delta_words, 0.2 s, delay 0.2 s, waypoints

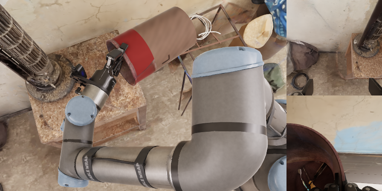R -63 820 381, 45 9 89, 2 -100 10, 7. L -479 539 26, -19 88 43, 93 1 38, 88. Camera 1050, 0 97 26, 100 0 0

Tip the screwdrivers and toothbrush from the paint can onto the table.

R left 18 near 2 ccw 1 close 7
